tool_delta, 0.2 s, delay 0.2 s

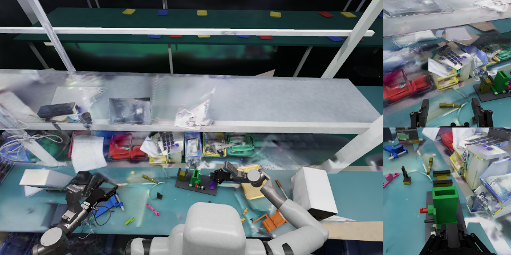R 131 1037 468, -85 46 26, 29 0 96, 18. L -374 806 319, 38 28 88, 92 -3 -39, 70. Camera 1192, 1 77 63, 100 -1 0

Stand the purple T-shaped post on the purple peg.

R498505497453500525482
